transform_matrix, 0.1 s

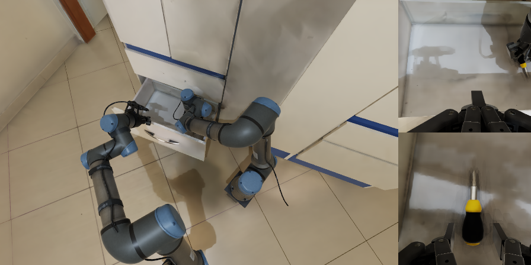R 511 -427 88, -17 0 -99, 82 55 -14, 47. L 645 -192 325, 12 -58 -81, -95 -29 7, 0. Camera 81 4 1301, 27 -30 -91, -74 -67 0
right matrix: -0.546 0.821 -0.167 0.511 0.833 0.554 0.000 -0.427 0.093 -0.139 -0.986 0.088; gripper: 0.047
left matrix: 0.274 -0.954 0.122 0.645 -0.761 -0.293 -0.579 -0.192 0.588 0.066 -0.806 0.325; gripper: 0.000

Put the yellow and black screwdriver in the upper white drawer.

right matrix: -0.545 0.820 -0.173 0.511 0.832 0.555 0.010 -0.428 0.104 -0.139 -0.985 0.085; gripper: 0.046
